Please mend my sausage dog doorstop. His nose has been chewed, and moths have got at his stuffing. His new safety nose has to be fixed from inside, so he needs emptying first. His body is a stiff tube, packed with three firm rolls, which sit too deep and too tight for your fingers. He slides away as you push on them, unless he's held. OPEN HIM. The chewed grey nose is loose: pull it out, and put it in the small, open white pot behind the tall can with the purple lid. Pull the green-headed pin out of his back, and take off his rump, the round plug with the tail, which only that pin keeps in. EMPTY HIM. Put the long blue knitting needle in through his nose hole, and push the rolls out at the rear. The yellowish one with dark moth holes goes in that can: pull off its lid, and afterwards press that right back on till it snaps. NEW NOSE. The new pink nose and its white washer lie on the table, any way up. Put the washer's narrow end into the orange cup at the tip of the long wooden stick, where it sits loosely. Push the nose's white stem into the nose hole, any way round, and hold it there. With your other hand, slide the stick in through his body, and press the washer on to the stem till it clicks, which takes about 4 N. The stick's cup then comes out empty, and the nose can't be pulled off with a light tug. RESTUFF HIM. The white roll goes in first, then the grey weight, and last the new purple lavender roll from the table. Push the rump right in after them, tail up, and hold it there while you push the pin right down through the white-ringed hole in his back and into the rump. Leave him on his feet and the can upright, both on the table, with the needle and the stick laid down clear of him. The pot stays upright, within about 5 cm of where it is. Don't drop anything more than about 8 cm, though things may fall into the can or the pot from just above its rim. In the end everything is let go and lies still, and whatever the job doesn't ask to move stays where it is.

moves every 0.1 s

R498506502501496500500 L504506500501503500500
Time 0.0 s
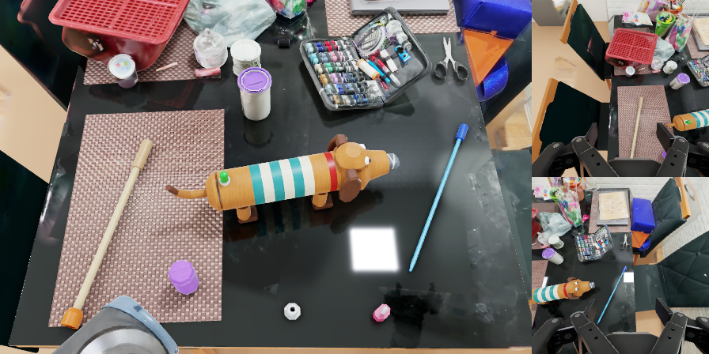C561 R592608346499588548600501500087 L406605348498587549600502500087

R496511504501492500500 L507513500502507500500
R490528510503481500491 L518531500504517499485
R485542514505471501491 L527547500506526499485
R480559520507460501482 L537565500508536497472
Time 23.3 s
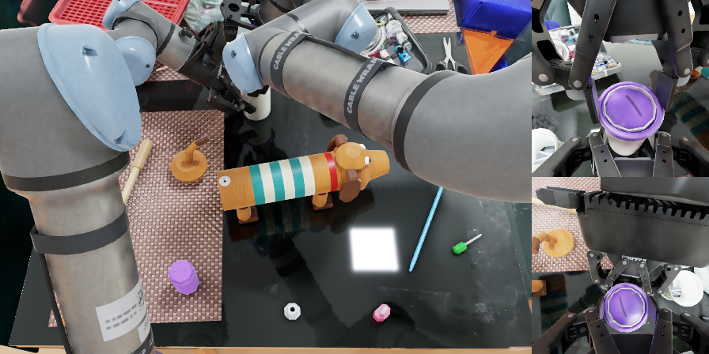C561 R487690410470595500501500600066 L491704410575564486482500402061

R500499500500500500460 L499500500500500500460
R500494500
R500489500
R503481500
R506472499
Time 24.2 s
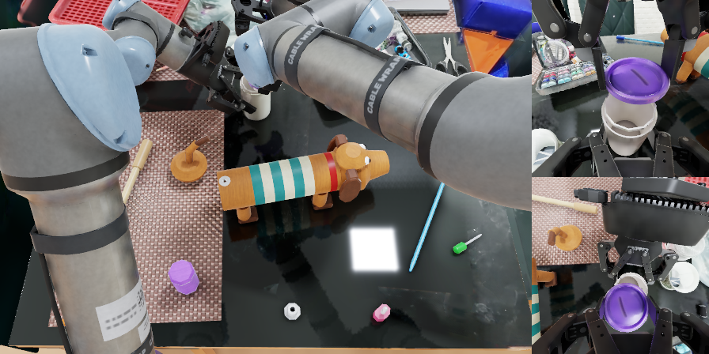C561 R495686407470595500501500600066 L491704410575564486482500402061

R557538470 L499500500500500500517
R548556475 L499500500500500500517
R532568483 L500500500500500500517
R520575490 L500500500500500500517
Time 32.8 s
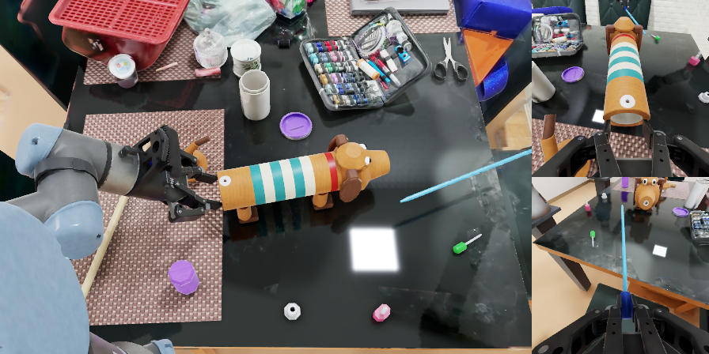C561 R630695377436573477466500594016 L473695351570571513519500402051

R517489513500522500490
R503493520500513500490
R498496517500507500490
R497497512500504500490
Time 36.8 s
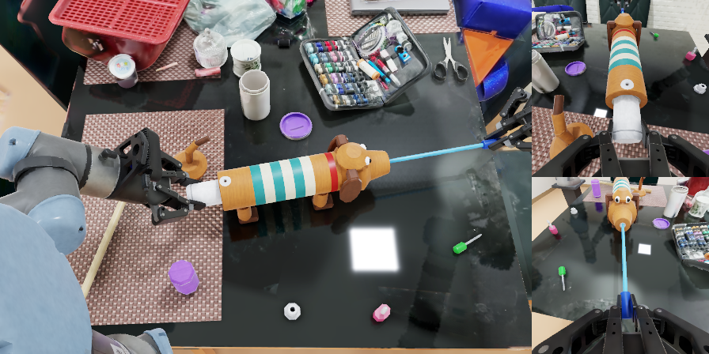C561 R599693375433574488482500598016 L465695349570571513519500402042

L445499472
L444498460
L449503452
L455509449
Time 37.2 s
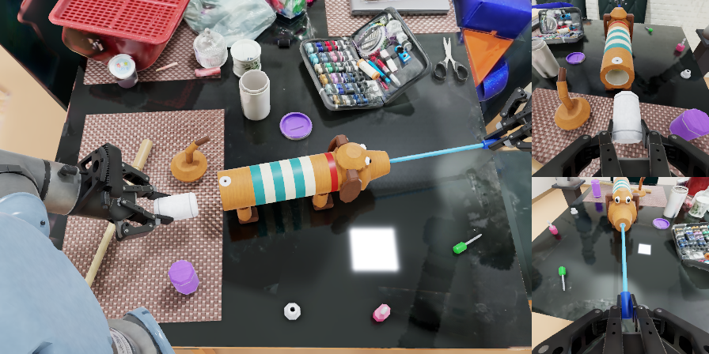C561 R599693375433574488482500598016 L451695341569571513519500402042

L468525460
L479539472
L489541483
L495539491
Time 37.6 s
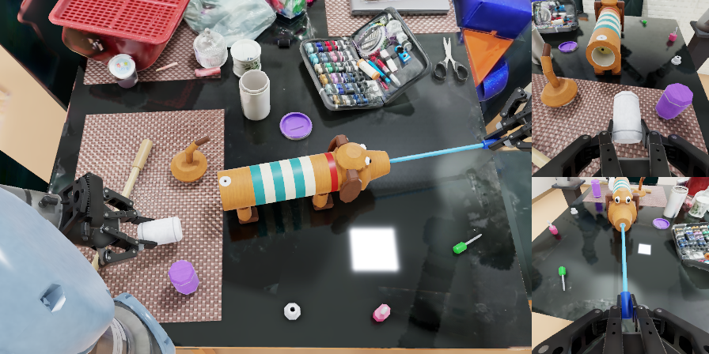C561 R599693375433574488482500598016 L445702334570571513519500402042

L498528495500500500514
L499518497500500500513
L500510498500500500513
L500505498500500500513
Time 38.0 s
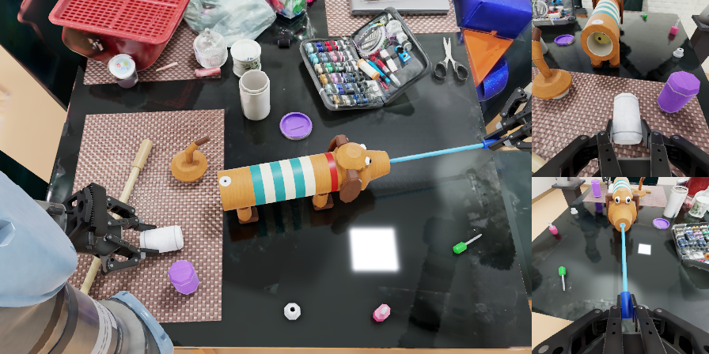C561 R599693375433574488482500598016 L445707333570571513519500402050

L500503499500500500509
hold
hold
hold
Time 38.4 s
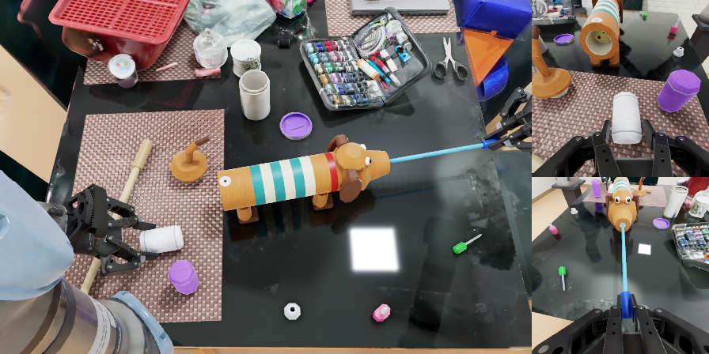C561 R599693375433574488482500598016 L445708333570571513519500402055

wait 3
L503493500
L505487501
L515473506
L524461512
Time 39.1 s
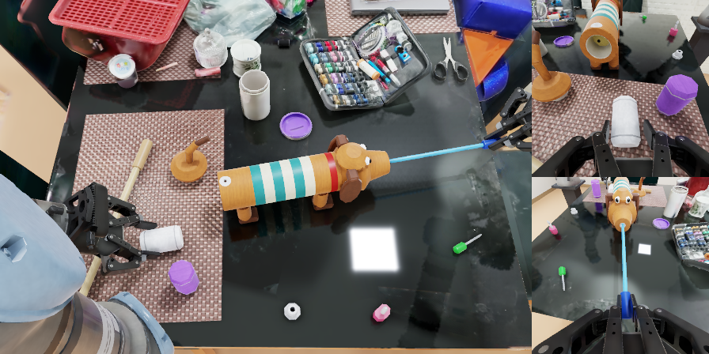C561 R599693375433574488482500598016 L446705333570571513519500402055

L540462527
L553465540
L559475546
L561482548
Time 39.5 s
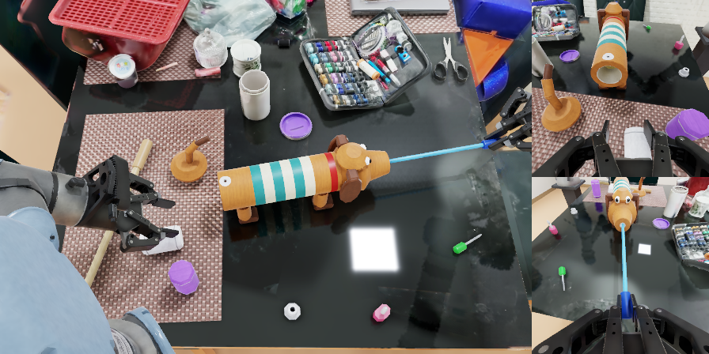C561 R599693375433574488482500598016 L457697341569571513519500402055

L555489539
L549493531
R493500499 L541496521
R486500498 L535497515
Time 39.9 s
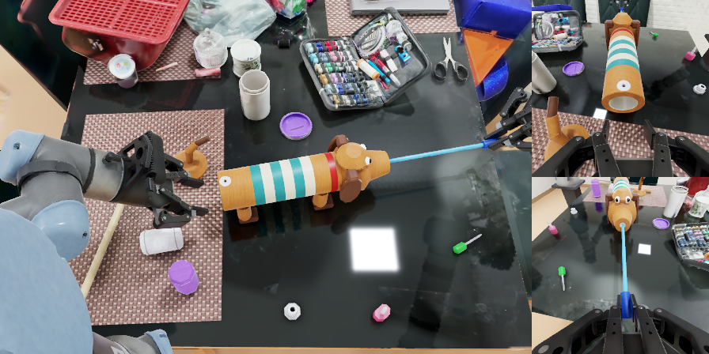C561 R598693375433574488482500598016 L469695349569571513519500402055

R475499495 L525498509
R466499493 L516498506
R459498492 L509499503
R456498491 L505499502
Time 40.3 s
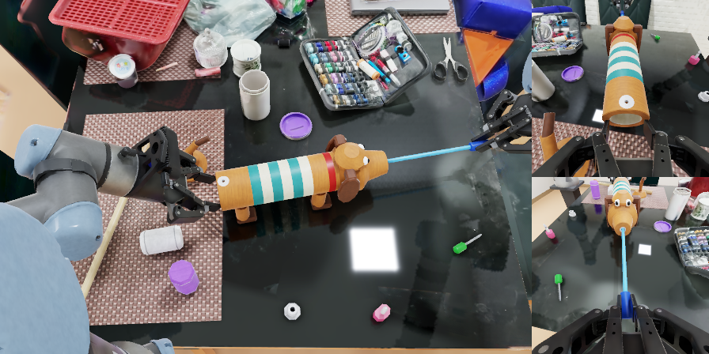C561 R591693374434574488482500598016 L473695351569571513519500402055

R458498492 L503499501
R462498492
R472499494
R482499496
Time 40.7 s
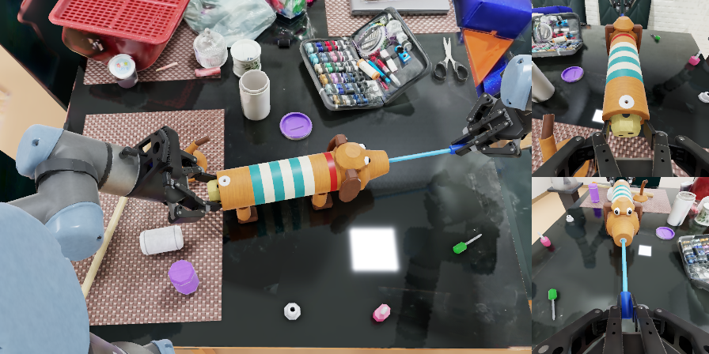C561 R582693372434574488482500598016 L474695351569571513519500402055

R491499497 L500499501500500500460
R497499498 L500499501500500500460
L500499501500500500460
hold
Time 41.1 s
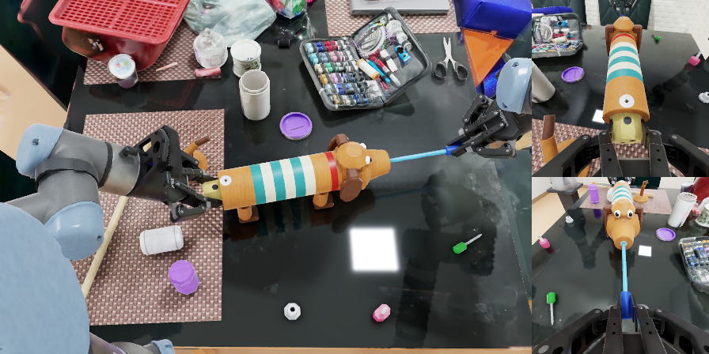C561 R581693372433574488482500598016 L474695351570571513519500402042

L500500500500500500460
L500500500500500500460
L492500498500500500460
L485500497
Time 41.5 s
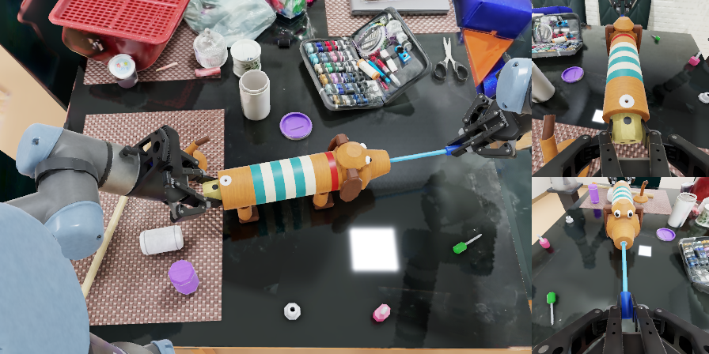C561 R581693372433574488482500598016 L473695351570571513519500402042

L469500495
L456500493
L451496493499500503490
L450493493499500505490
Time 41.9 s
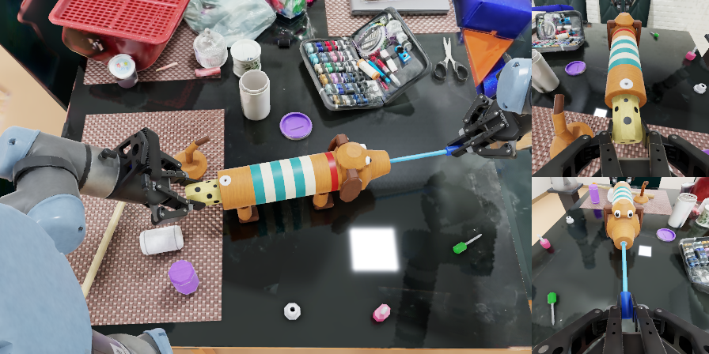C561 R581693372433574488482500598016 L464695350569571513519500402042

L464473502497502515490
L478455511496503525490
L493436522495505536490
L505422531494506545490
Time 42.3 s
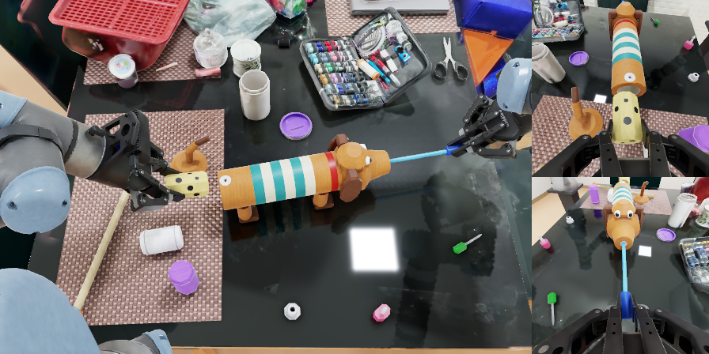C561 R581693372433574488482500598016 L458686352555583508516499401042

L515423542495507550490
L523428551495507554490
L531445564497508555490
L537461575497508556490
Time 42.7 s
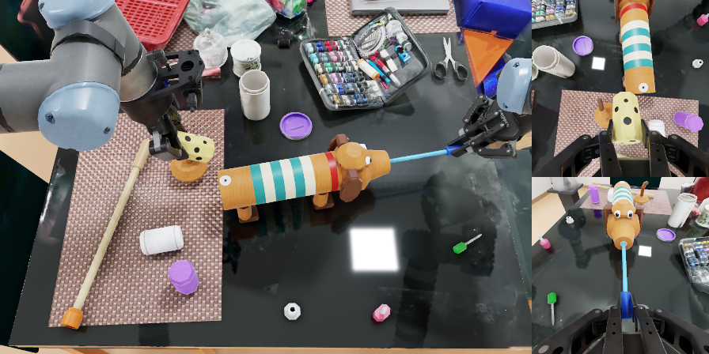C561 R581693372433574488482500598016 L462670363515599500510498400042

L543479585499508556490
L548491592499508557490
L551500596500509557490
L553505598501509557490
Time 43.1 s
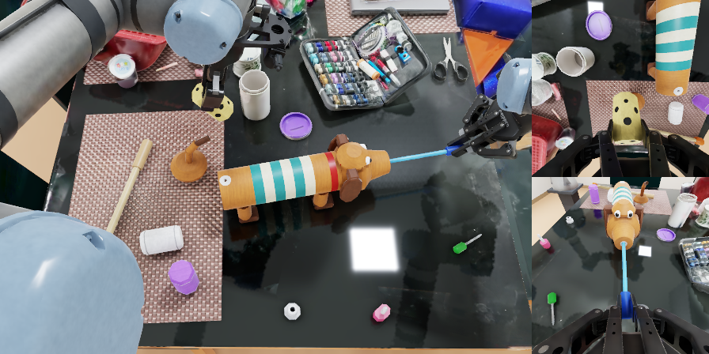C561 R581693372433574488482500598016 L472666385468595497504498400042

L552511592501509551490
L551516584502508546490
L543520564502506533490
L535522546501504522490
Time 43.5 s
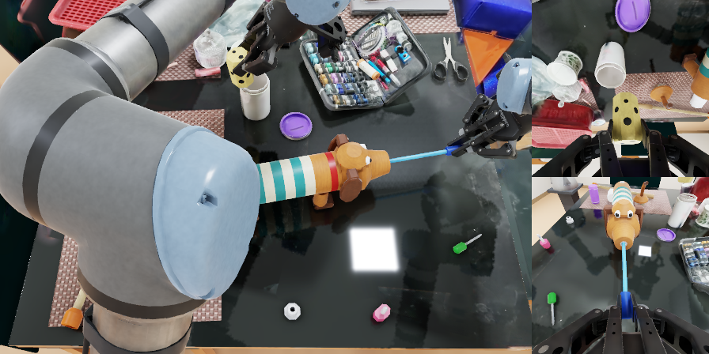C561 R581693372433574488482500598016 L483669405435576501498499400042

L523518528501503512490
L513512515500501506490
L506507508500501503490
L502504504
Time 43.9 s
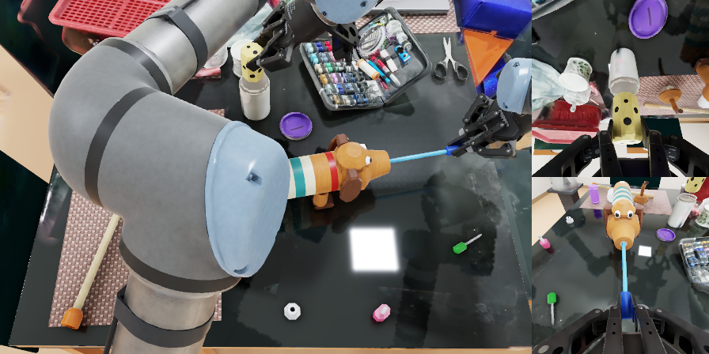C561 R581693372433574488482500598016 L488672410429571502496499400042

L501502502
hold
hold
hold
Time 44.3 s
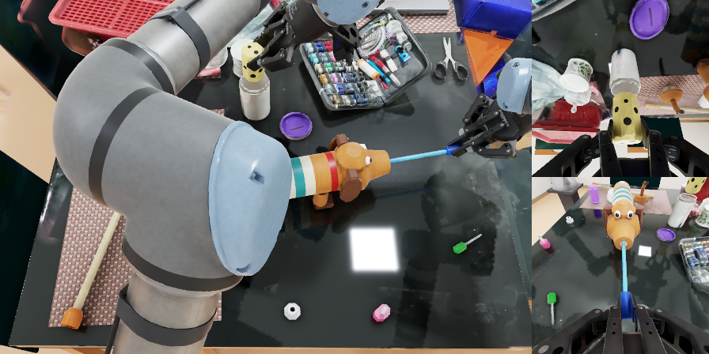C561 R581693372433574488482500598016 L488673410429570502496499400042

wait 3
L499507499499500500490
L499513499497500500490
L499525499
L499535499
L499537500
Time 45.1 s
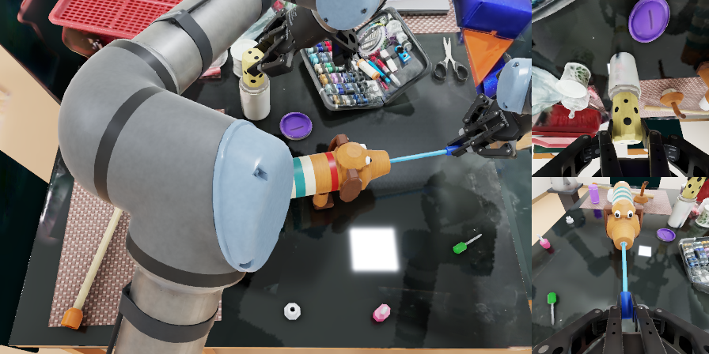C561 R581693372433574488482500598016 L488678410429570501496498400042

L499537500
L500528500499500499514
L500519500500500499514
L500511500500500499514
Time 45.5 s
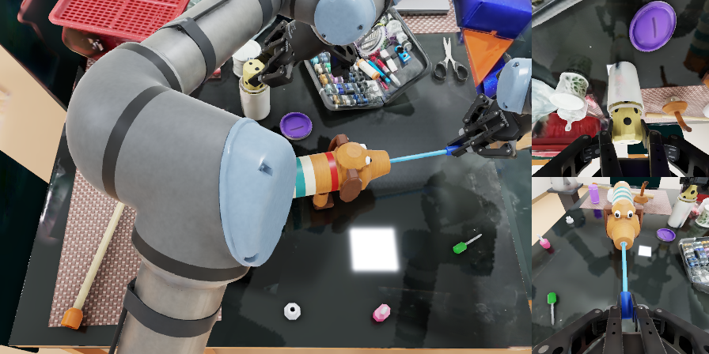C561 R581693372433574488482500598016 L488685410429571501496497400044

L500506500500500500514
L499503499500500500510
L499502499
hold
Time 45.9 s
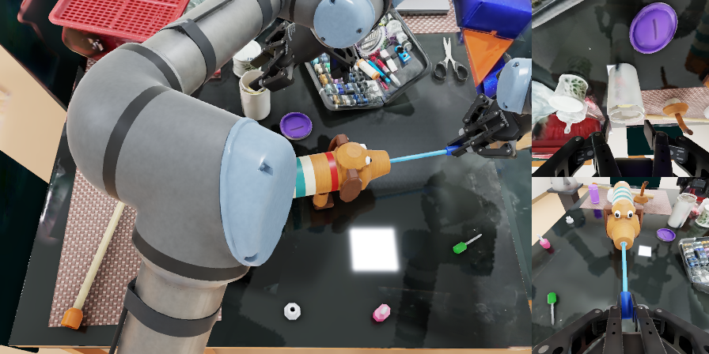C561 R581693372433574488482500598016 L488686410429571501496497400056

hold
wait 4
L505493501
L509487500
L518475499500500499500
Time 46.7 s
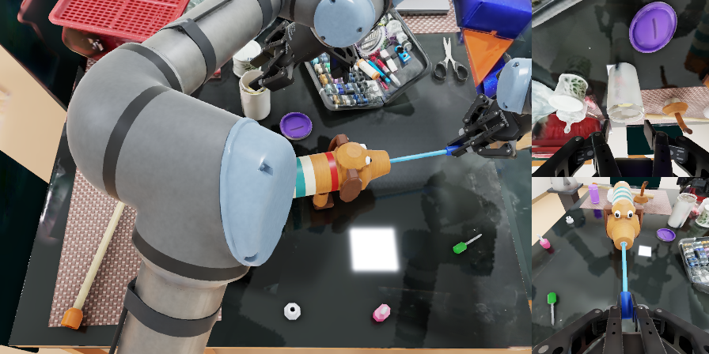C561 R581693372433574488482500598016 L488685410429571501496497400056

L526466496500499498500
L517470483499498489500
L506476470499497480500
L488485452499495467500
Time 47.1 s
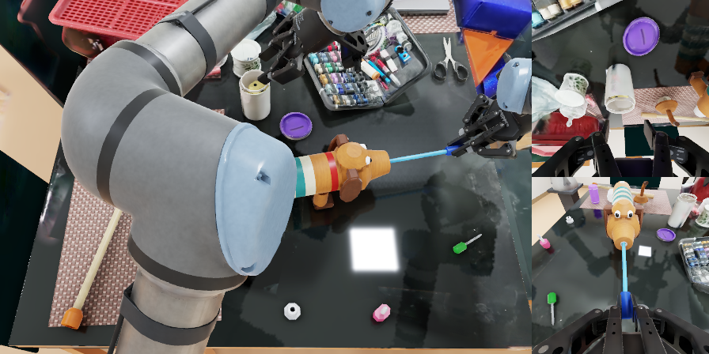C561 R581693372433574488482500598016 L492678407435576499497497400056

L474492438499494457500
L465497428500493450500
L461499422502492447500
L459501419503492445500
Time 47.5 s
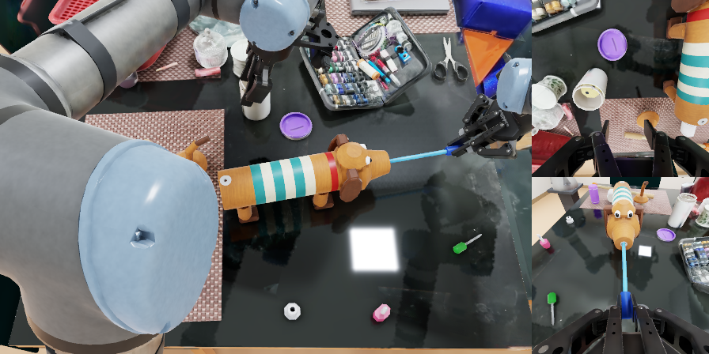C561 R581693372433574488482500598016 L484676391469595496503496400056

L459502418504492444500
L460508420506491443500
L461514422507491443500
L463524425508491443500
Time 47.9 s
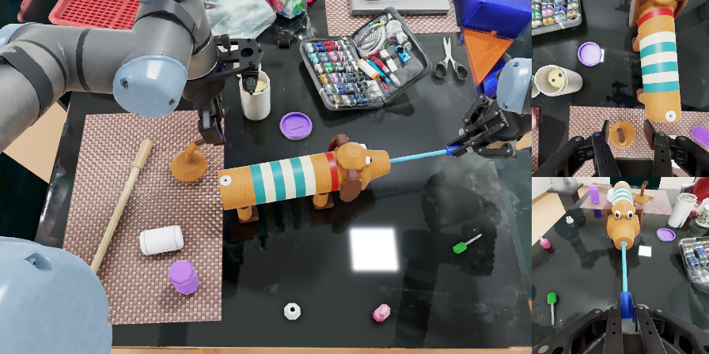C561 R581693372433574488482500598016 L474679371516599498509497400056

L464533428509490444500
L471536438510491449500
L478536447510491454500
L491530463508493466500
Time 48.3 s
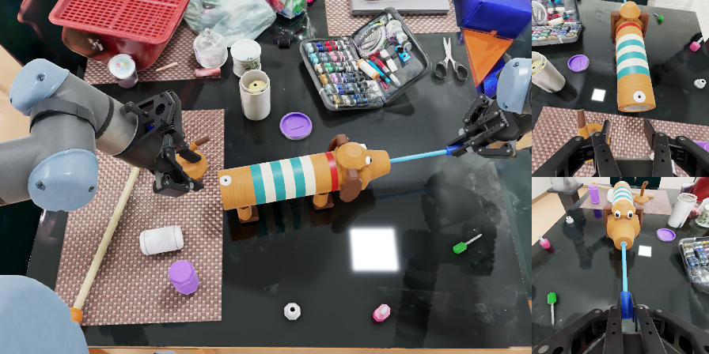C561 R581693372433574488482500598016 L466687355556582507515498401056

L502524476506494475500
L513518488504496485500
L522515496503498491500
R493500499 L525513500501499495500
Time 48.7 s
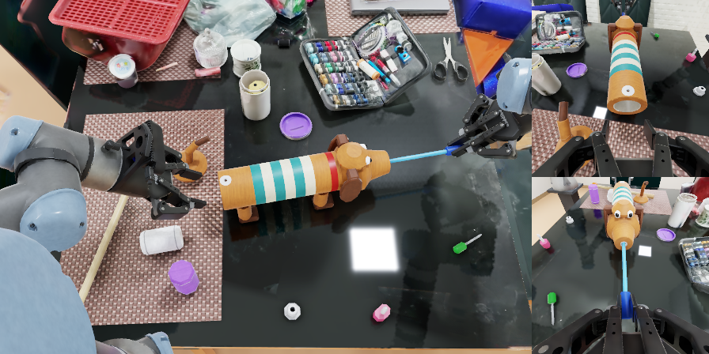C561 R581693372433574488482500598016 L468692351568572513519500402056

R486500498 L527511502
R475500496 L521508502
R466498494 L514505501
R459498493 L509503501
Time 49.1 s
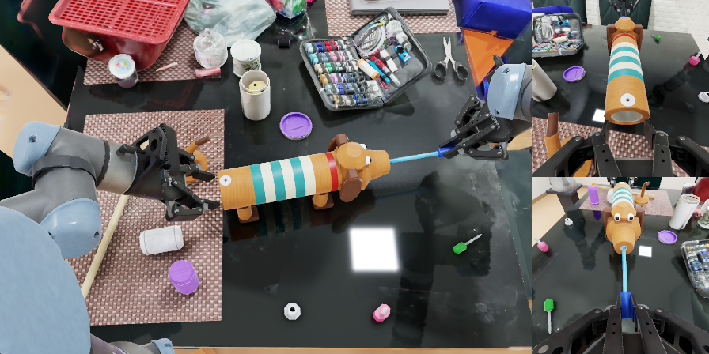C561 R576693371434574488482500598016 L473694351569571513519500402056

R455498492 L505502500
R458498493 L503501500
R462499493
R473499495
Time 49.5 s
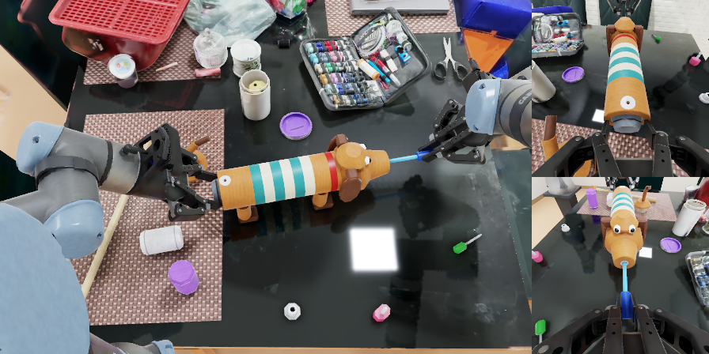C561 R566693369434574488482500598016 L474695351569571513519500402056

R482499497
R490499498 L500500500500500500460
R495498499 L499500500500500500460
R502498501 L499500500500500500460
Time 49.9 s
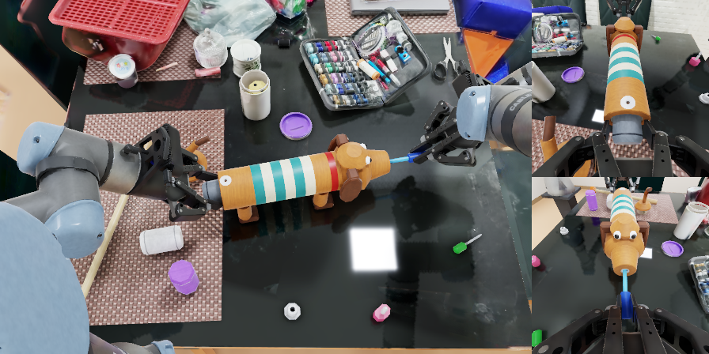C561 R563693368434574488482500598016 L474695351569571513519500402049

R509498502
R524499505 L499500500500500500460
R537499508 L499500500500500500460
R548500510 L499500500500500500460
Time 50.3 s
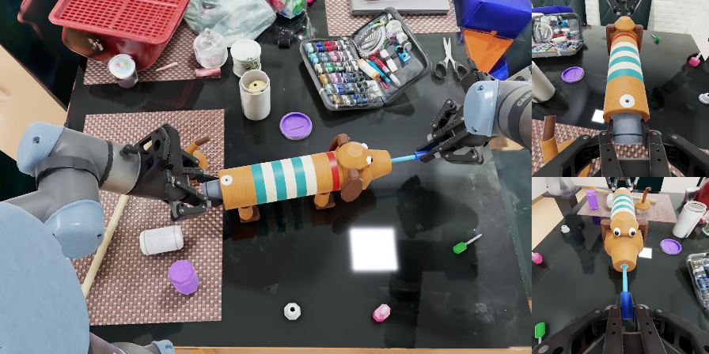C561 R568693369433574488482500598016 L474695351570571513519499402042

R555500511
R549500509
R541500508
R528501505
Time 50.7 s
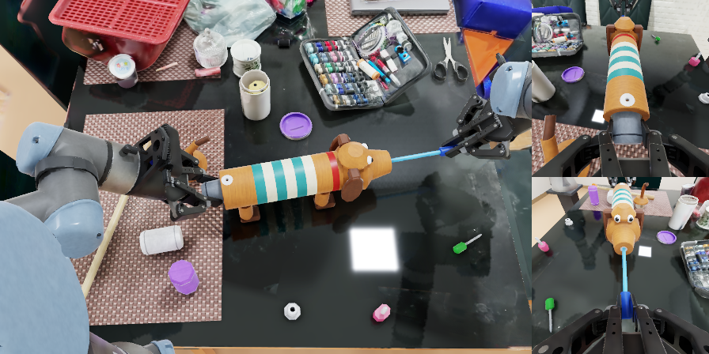C561 R579693372433574488482500598016 L474695351570571513519499402042

R517501503
R510501502
R505501501
R503501501
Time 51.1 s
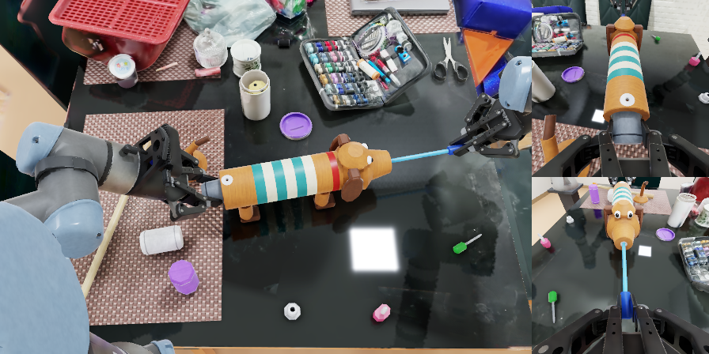C561 R582693372433574488482500598016 L474695351570571513519499402042

hold
hold
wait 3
R507499501 L493500499
R515499503 L486500498
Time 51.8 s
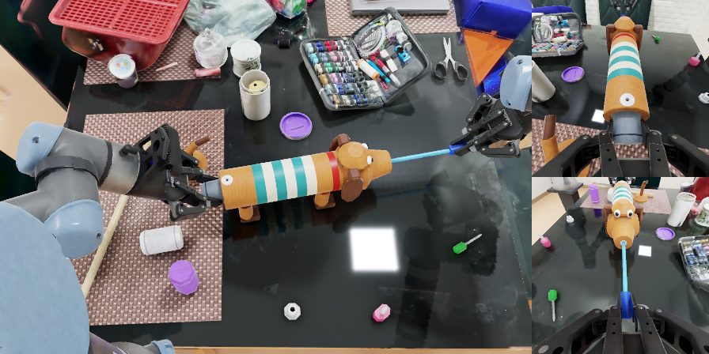C561 R583693372433574488482500598016 L473695351570571513519499402042

R538500507499499500490 L470500495
R559500511 L458500493
R580500514 L448499493
R595500517 L443499495
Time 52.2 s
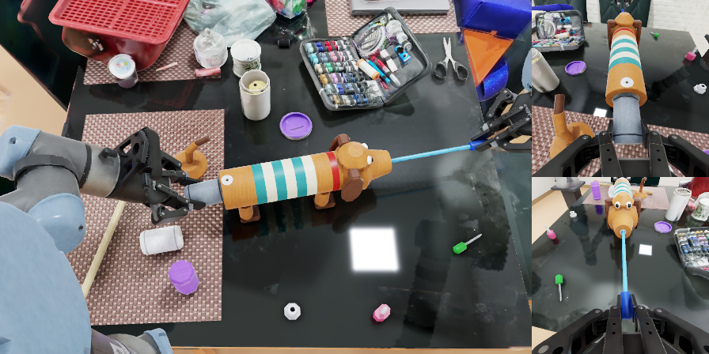C561 R595693375434574487481500598016 L464695350569571513519499402042

R604500518 L442502503
R610500519 L443506510
R605500515 L457522511
R598500512 L470538509
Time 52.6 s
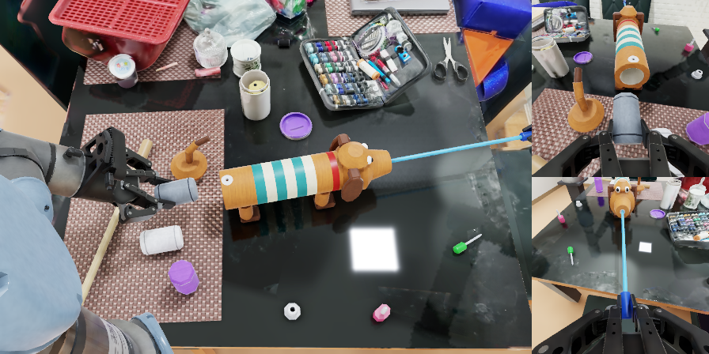C561 R621693380434574487481500598016 L451697351569571513519499402042

R571500491 L482542506
R547500472 L490540503
R513502470500492500490 L496530500500500500514
R487504475500484500490 L498519500500500500513
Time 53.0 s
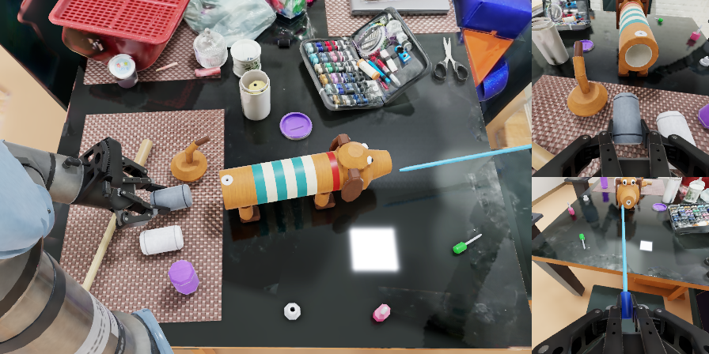C561 R634694376434573485479501598016 L448706352569571513519500402042

R458506496500470500490 L499510499500500500513
R436509516501458500490 L500505499500500500513
R421511531501449499490 L500503499500500500508
R412514542501443499490
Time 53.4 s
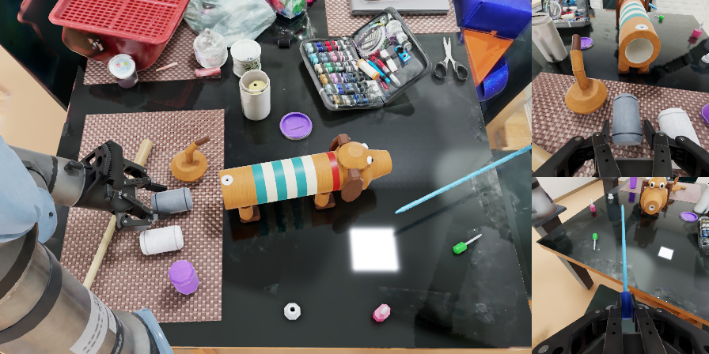C561 R621696378442574466450500587016 L448707352569571513519500402055

R411515545501443499490
R412515546501443499490
R431524536501456500490
R449534526500467500490
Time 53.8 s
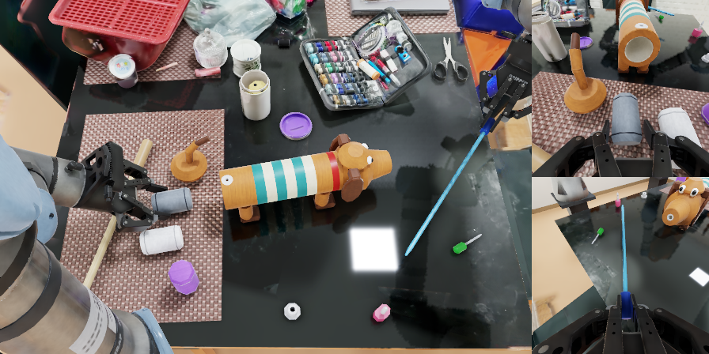C561 R601700389463575445417500556016 L448708352569571513519500402055

R468536516500480500490
R482536508500489500490
R491527505500494500515
R496517502500497500515
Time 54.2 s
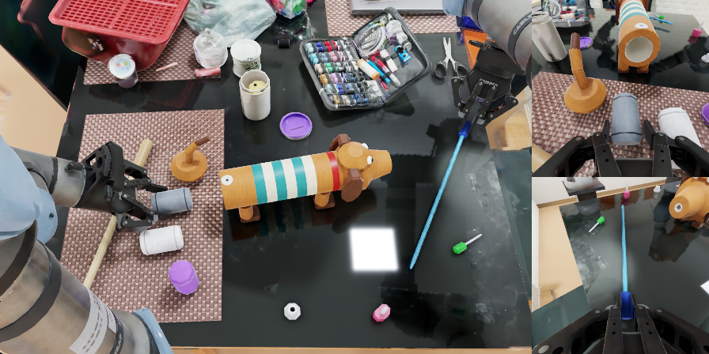C561 R595708391470575441411500545016 L448708352569571513519500402055

R498510501500499500515
R499505500500500500515
R499503500500500500509
R499502499
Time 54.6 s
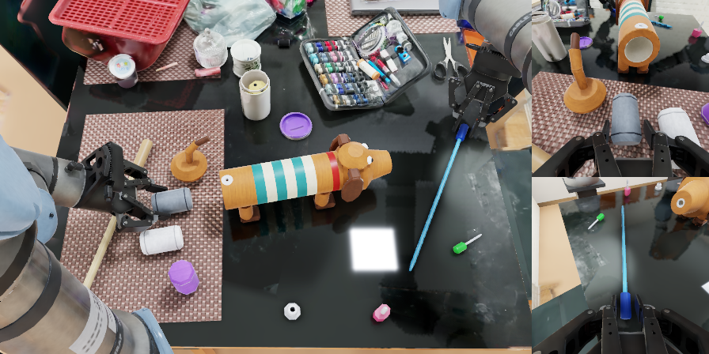C561 R595709392470575441410500545031 L448708352569571513519500402055

hold
hold
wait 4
R499492498 L498493500
R497486495 L497486500
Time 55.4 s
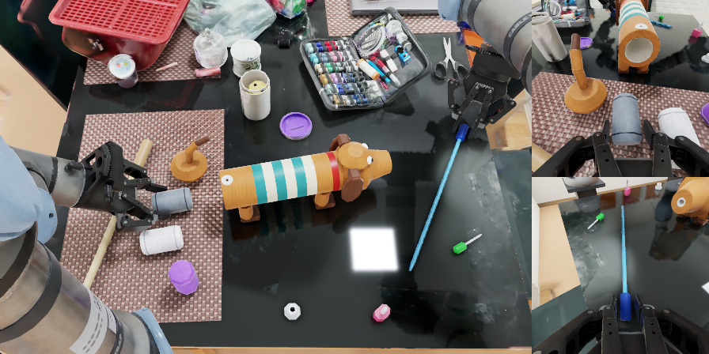C561 R594710391470575440410500545030 L448707352569571513519500402055

R486473491501503500505 L493474501500505502500
R475461488502506499505 L489465502500510503500
R451460493505516497524 L487469508500522507500
R431463500508524495524 L487476512500533511500
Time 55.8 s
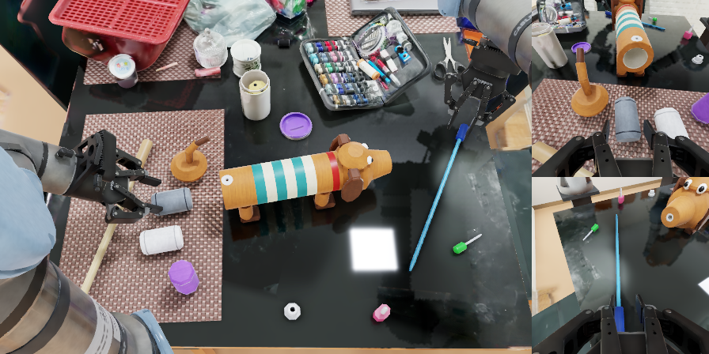C561 R588702389468576443413500550035 L446701353568573507511500401055

R413469507510531493538 L487485516501543514494
R402474512511536491537 L487492519502550516494
R396477514510539490540 L487496521504553517491
R393478515510540490534 L486498523505555517491
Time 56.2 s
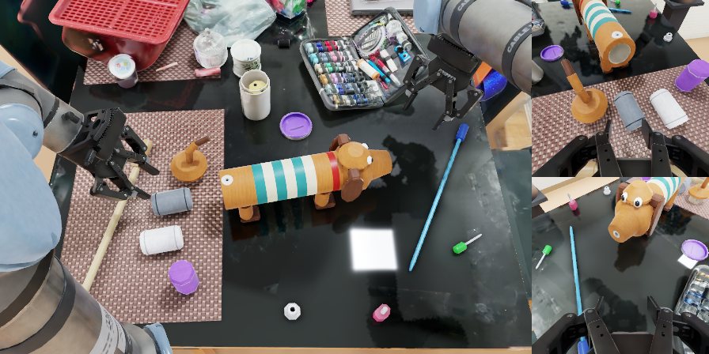C561 R566696391460583461431501572070 L442698357556581484472501404049

R392480516509541489521 L486499524507556516494
R391482516508541488515 L486499525509556515495
R392490516507541487500 L486499526511556514495
R394497515506541487500 L486499526512556512495
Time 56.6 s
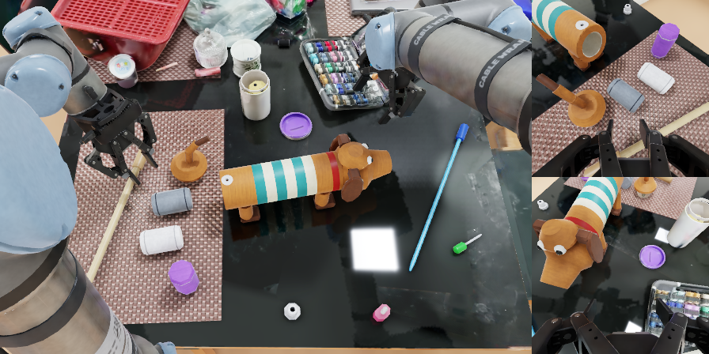C561 R540693395460589480459502591088 L439698363533589469431501427043

R401508514505540487500 L486500527514556511500
R408517513504538488500 L486500527515556509500
R426519511503531490500 L486500527516556507500
R443520509502525492500 L486500528517556506500
